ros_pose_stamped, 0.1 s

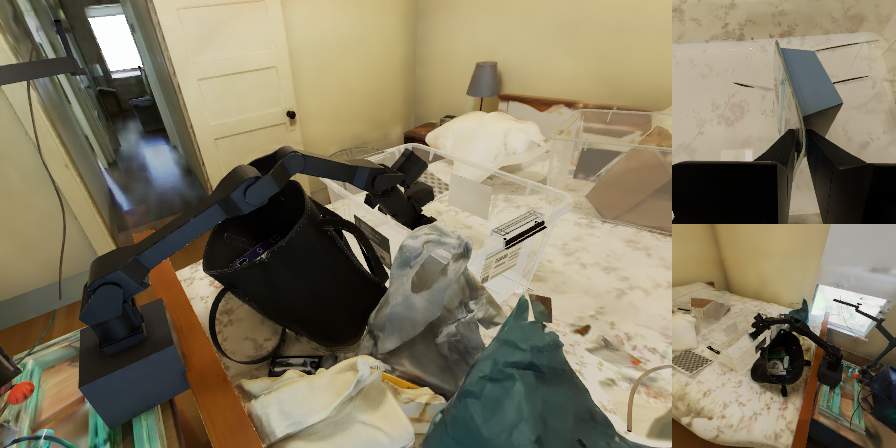R 659 -43 170, 61 -4 -79, -7 -100 0, 6. Camera 122 -563 653, 42 74 -52, 85 -53 -7
pose: {position: {x: 0.6592, y: -0.0434, z: 0.1700}, orientation: {x: 0.946, y: -0.032, z: 0.322, w: 0.011}}
gripper: {position: 0.0060}

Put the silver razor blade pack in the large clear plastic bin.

gripper: {position: 0.0000}
